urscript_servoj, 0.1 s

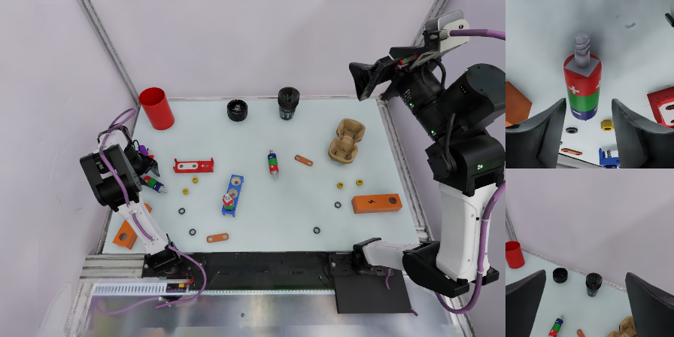R joints 18 71 121 -41 -5 -4, 270 -202 611, 91 39 15, 38 -92 8, 88. L joints 25 116 82 -57 0 -34, 315 432 44, 0 -2 -100, 86 -51 1, 49. Camera -183 30 969, 51 1 -86, 0 -100 -2
servoj([0.3073, 1.2384, 2.1118, -0.7239, -0.0911, -0.0626]) # right
rq_move(0) # right
servoj([0.4308, 2.0198, 1.4369, -1.0019, 0.0040, -0.5938]) # left
rq_move(111) # left

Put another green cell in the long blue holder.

servoj([0.4292, 2.0327, 1.3867, -0.9471, 0.0076, -0.5607]) # left
rq_move(108) # left
